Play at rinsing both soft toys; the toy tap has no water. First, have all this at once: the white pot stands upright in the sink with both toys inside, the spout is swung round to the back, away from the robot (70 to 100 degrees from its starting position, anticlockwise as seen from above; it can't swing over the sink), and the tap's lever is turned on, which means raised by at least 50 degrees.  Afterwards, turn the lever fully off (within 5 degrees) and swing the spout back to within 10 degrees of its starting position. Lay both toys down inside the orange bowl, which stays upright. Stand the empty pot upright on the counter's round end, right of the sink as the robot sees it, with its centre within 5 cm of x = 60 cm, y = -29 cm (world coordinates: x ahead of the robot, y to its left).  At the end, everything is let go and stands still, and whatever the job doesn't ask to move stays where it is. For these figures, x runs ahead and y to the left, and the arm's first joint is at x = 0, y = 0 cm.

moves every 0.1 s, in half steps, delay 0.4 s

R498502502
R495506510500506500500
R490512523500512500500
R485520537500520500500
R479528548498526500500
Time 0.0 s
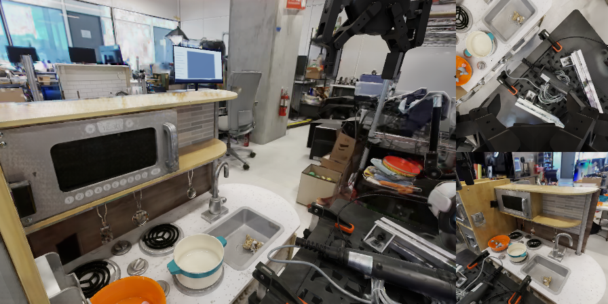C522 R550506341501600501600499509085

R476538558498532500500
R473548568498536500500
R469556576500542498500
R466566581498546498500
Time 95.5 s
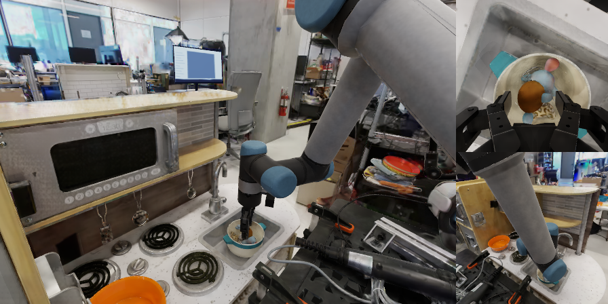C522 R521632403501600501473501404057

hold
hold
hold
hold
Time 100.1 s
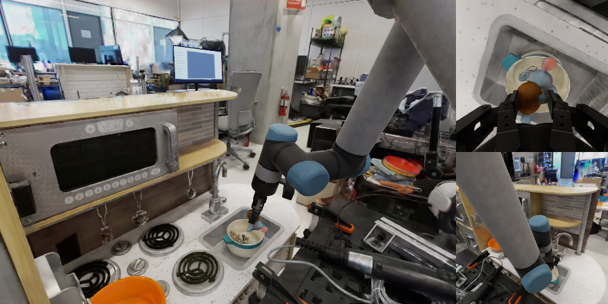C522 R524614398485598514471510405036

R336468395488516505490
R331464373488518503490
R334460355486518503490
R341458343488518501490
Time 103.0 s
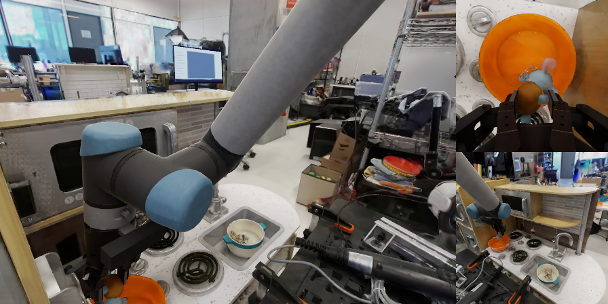C522 R449602327485599498444490418036

R502522498
R502518498
R502518500
R502516500
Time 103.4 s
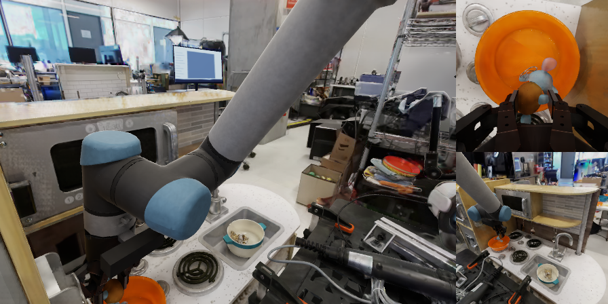C522 R448605327485599499444490418036

R502518500
R502516500
R502516498
R502514498
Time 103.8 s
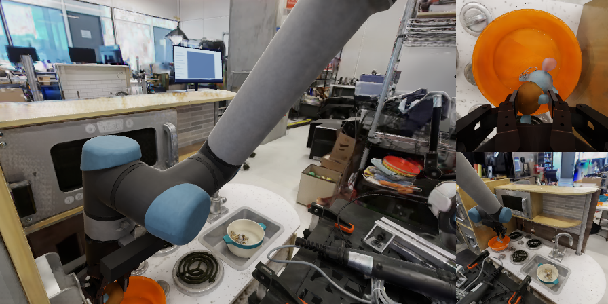C522 R448607327485599499444490418036

R502514498
R502514500
R502514500
R502514500
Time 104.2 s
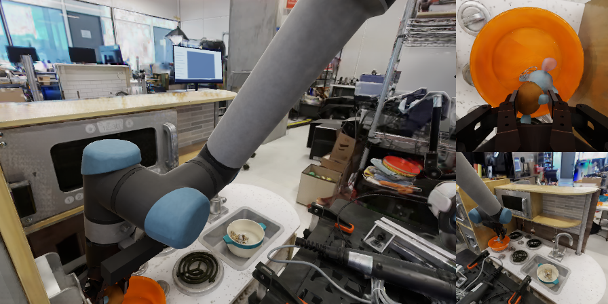C522 R448608326485599499444490418036

R502514500
R502514500
R502514500
R502514500
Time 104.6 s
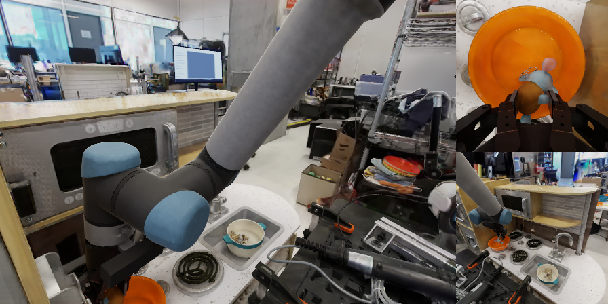C522 R448609326485599499444490418036

R502514498
R502514498
R502512498
R504510500
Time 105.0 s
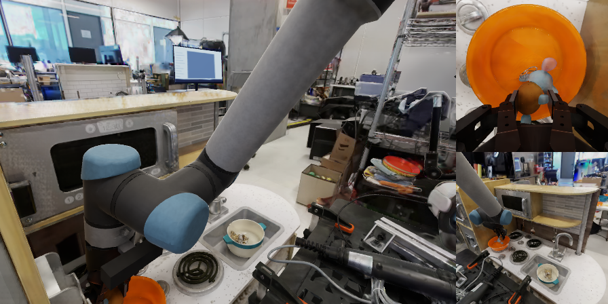C522 R448610327485599499444490418036

R504508500
R504508500
R502506500
R502504500
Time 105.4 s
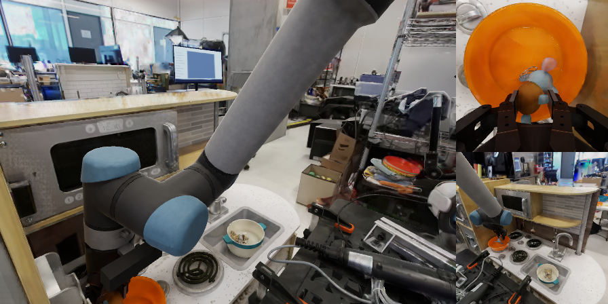C522 R447611326485599499444490418036

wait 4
R502502500500500498520
R502502500500500498520
R502502500500500498520
R500502500500500500514
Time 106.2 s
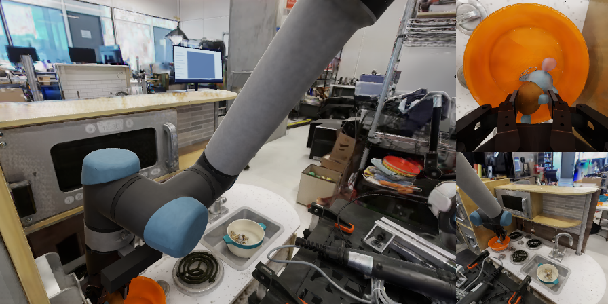C522 R448612326485599499443491418036

hold
hold
hold
hold
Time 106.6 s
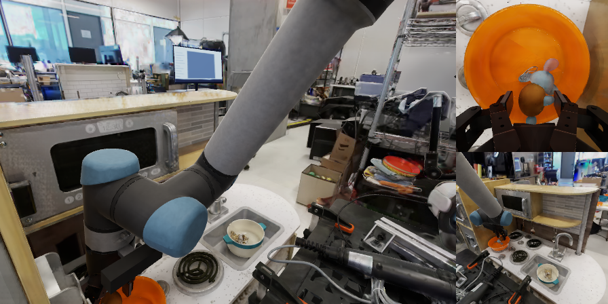C522 R448612326486599499443491418054

hold
hold
hold
hold
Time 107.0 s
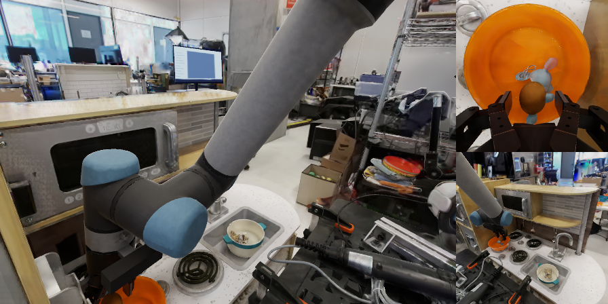C522 R448612326486599499443491418056

R502486500
R504474500
R506464502
R504470502
R510474505502500504500
R517478509504500506500
R523474512509500507500
R523474514509500509500
R525472512509500509500
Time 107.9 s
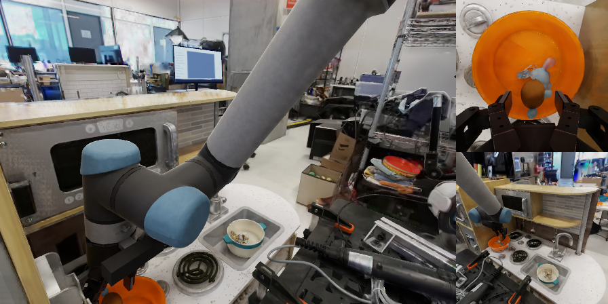C522 R449608326486599499443491418056

R519478511507500508500
R513482509504500506500
R509488507
R509490507502500504500
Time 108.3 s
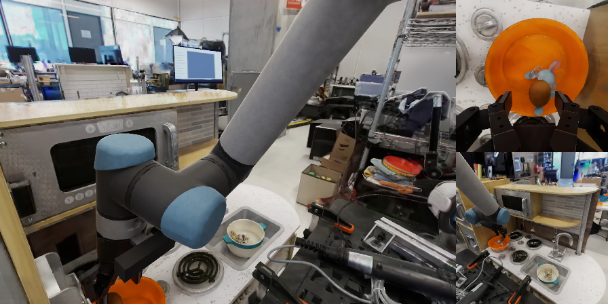C522 R453604328481598503444492418056

R506490506
R506490506504500504500
R504490506
R504490506
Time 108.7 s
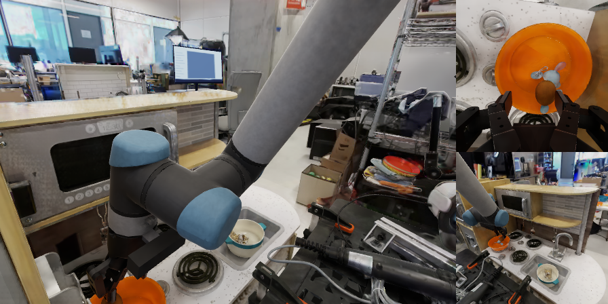C522 R456603329479598505444492418056

R504490506502500504500
R504490504
R504490504
R502490504502500502500
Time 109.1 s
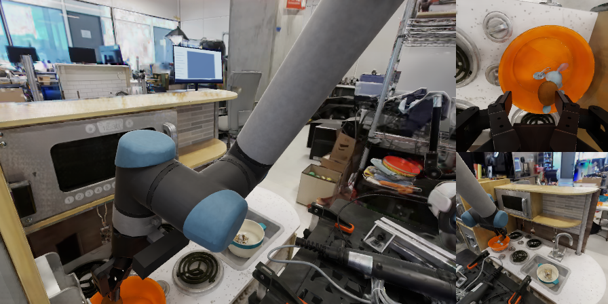C522 R457602330478597506444493417056

R504492506
R504492504502500504500
R504492504
R504490504
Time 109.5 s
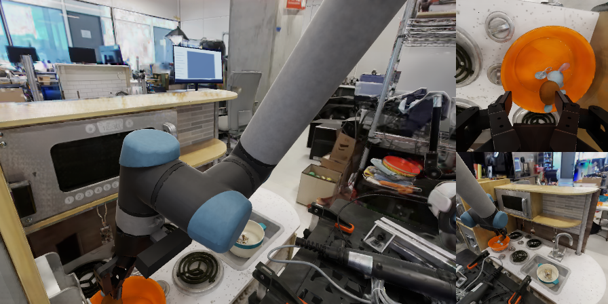C522 R458602330477597507444493417056

R502490506502500502500
R504490504
R502492504
R500492502
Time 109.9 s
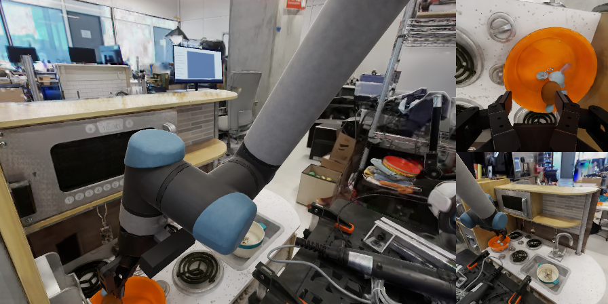C522 R459602331476597508444493417056

R498494502
R498494502
R498494502
R498494502
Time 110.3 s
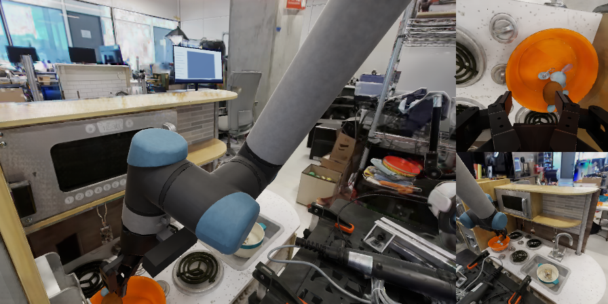C522 R459601331476597508444493417056

hold
hold
hold
hold
R505502510502498500500
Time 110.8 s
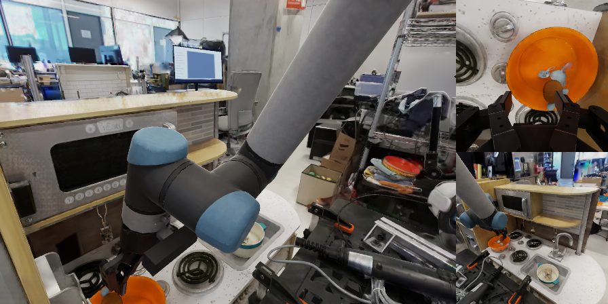C522 R459601331475597509444493417056

R514508535502496498500
R531518570504492494500
R550530607503488490500
R567540634503486486500
R587546652501484484500
R605550661501482482500
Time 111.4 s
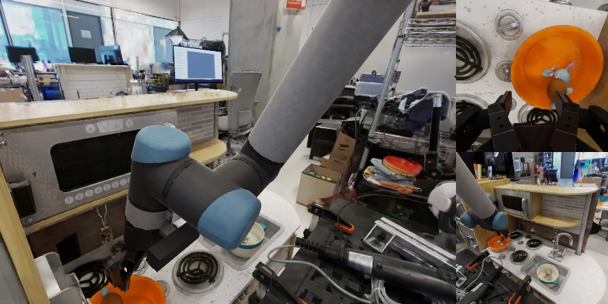C522 R461601337476597509446495416056

R622554662499478484500
R631554655497478484500
R636552641493480486500
R635548625493482486500
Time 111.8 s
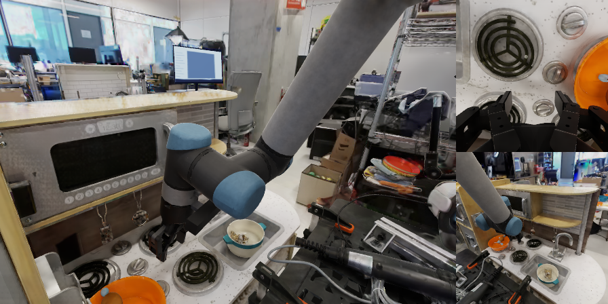C522 R475607363484598509454501411056

R628546605493482490500
R612540582493484492500
R588532558494488494500
R557522534494494496500
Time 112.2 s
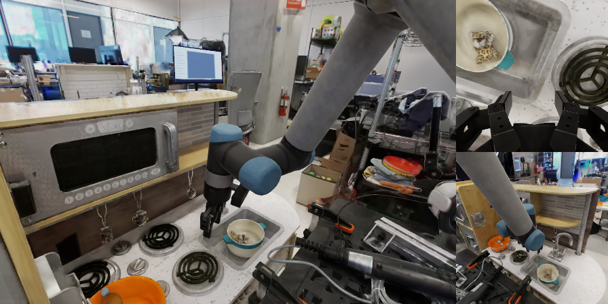C522 R499616389491599505466502406056

R525514512
R508508501
R502508496
R502508498
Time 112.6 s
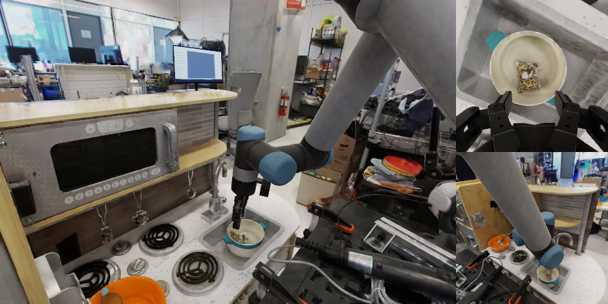C522 R514620401494600502474500404056

R500506496
R500506496
R500506496
R502504498
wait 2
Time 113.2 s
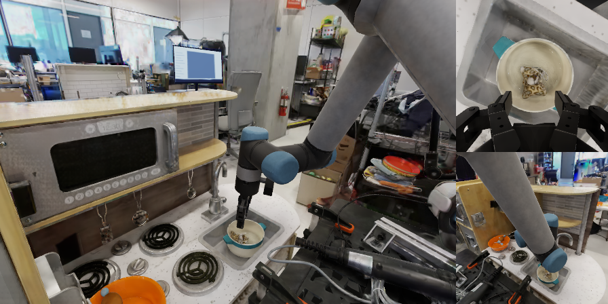C522 R516621402495600501474499403056

hold
R500512500504502498489
R500524500506506496489
R498532500506510494489
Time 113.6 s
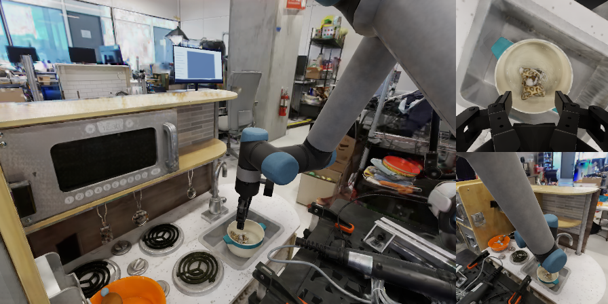C522 R517621402495600500474499403056

R500524500504508494500
R498522502
R500522502
R498524502
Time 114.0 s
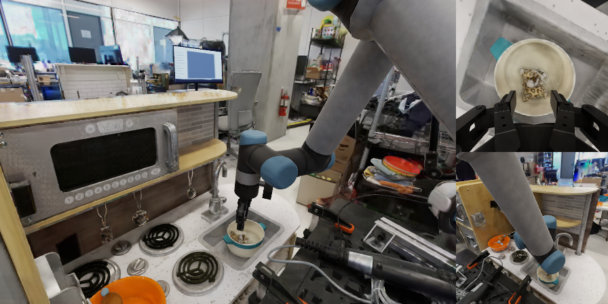C522 R517625402497600503471502404045

R498522500
R498520502
R498520502
R498516502
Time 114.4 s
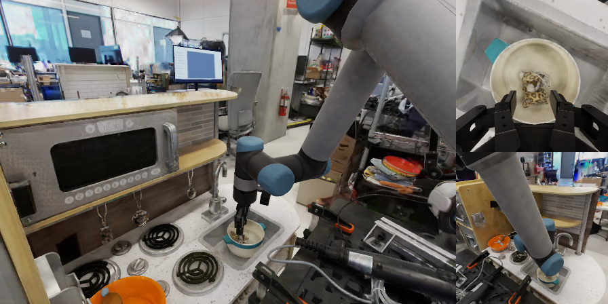C522 R517628402499600504470503405045

R498514502
R498512502
R498510502
R498508502
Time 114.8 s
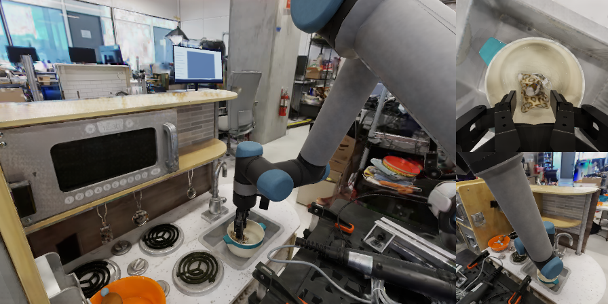C522 R516632402499600504470503405045

R498508502
R498510502
R500510502
R500508502
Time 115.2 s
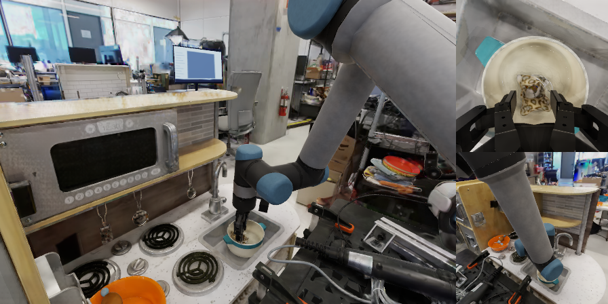C522 R516634402499600504470503405045

R498506502
R498506502
R498506502
R500506502
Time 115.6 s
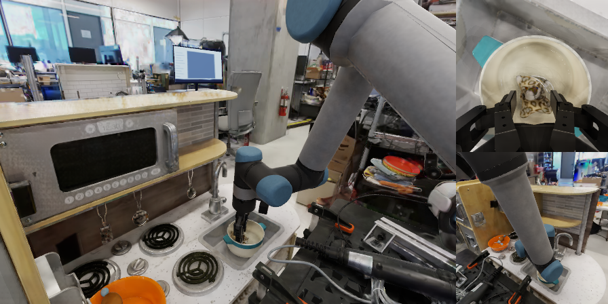C522 R516636402499600504470503405045

R498506502
R500506502
R498506502
R500506502
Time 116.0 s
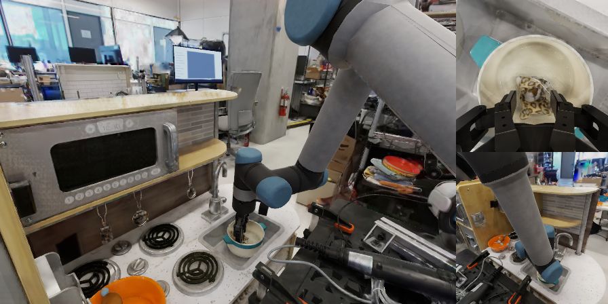C522 R516637402499600504470503405045

R498506502
R500506502
R500506502
R500504502
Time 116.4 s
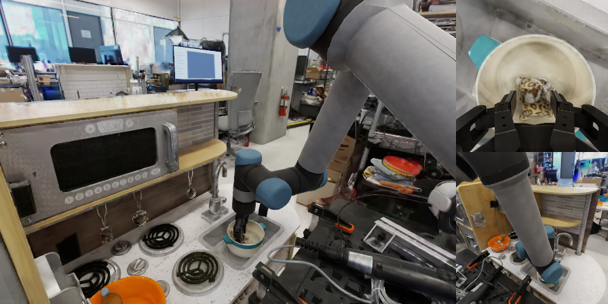C522 R516638402499600504470503405045

hold
hold
hold
hold
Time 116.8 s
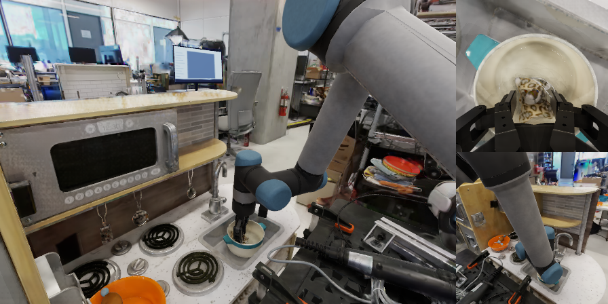C522 R516638402499600504470503405045

R500500500500500500460
R500500500500500500460
R500500500500500500460
R500500500500500500470
R500500500500500500481
R500498498500500500482
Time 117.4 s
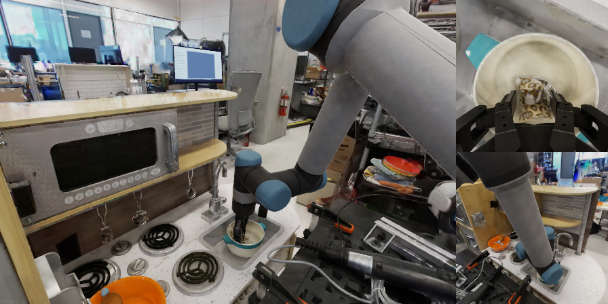C522 R516639402499600504470503405037

R500498498500500500482
R500500500500500500482
R500500500
hold
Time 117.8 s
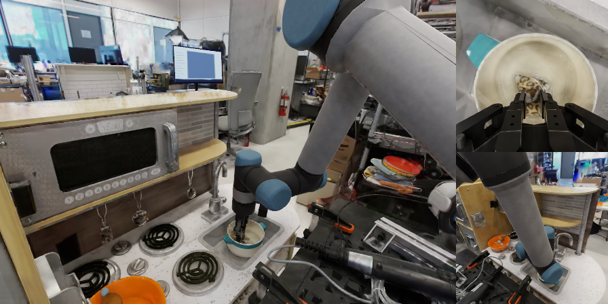C522 R516638402499600504470503405017

hold
hold
hold
hold
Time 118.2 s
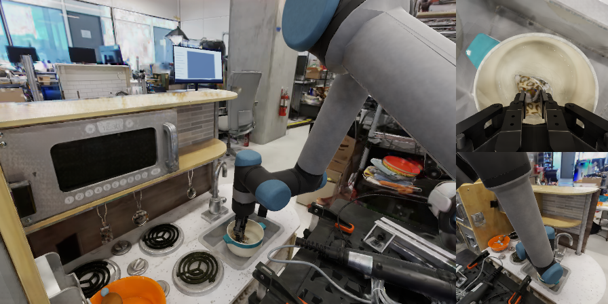C522 R516638403499600504470504405017

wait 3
R502488496
R502476496
R502466496
R500464498
R500464498
R500462498
R500460498
R500460498
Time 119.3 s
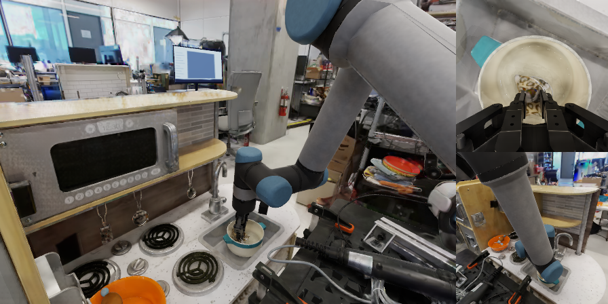C522 R516634402499600504470503405017

R500460498
R500460498
R500466498
R500466498
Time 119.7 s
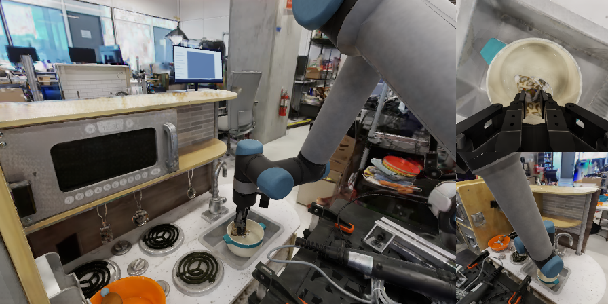C522 R516628402499600504470503405017

R500466498
R500460498
R500462498
R500474498
